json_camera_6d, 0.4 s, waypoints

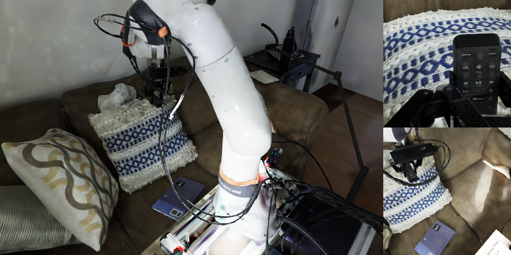R -162 -122 1211, -9 86 50, -83 22 -52, 46. Camera 1158, 0 -82 -57
{"arm": {"position": [-0.162, -0.122, 1.211], "rotation": [0.553, 0.463, -0.693, -0.828, 0.216, -0.517], "gripper": 0.046}}

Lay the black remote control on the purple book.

{"arm": {"position": [-0.081, 0.005, 1.158], "rotation": [0.857, 0.292, -0.425, -0.514, 0.410, -0.754], "gripper": 0.006}}
